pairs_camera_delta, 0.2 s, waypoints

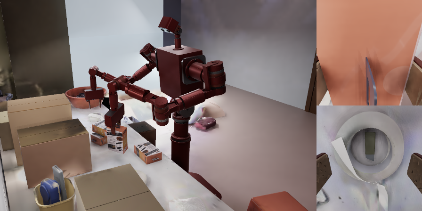R -504 8 2279, 0 94 34, 90 -15 42, 74. L -241 136 1634, -2 82 57, 39 -52 76, 53. Base. Head 0 60. Camera 889, 0 -94 -34

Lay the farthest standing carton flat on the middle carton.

R: position x=+0 y=+0 z=+0 rotation rx=-0.1 ry=-0.1 rz=+0.0 grip=-1 | L: position x=+10 y=-4 z=-2 rotation rx=+4.1 ry=-2.4 rz=-0.6 grip=-10 | base forward=+0 left=+0 turn_left=+0.0 | head pan=-0.1 tilt=-0.1
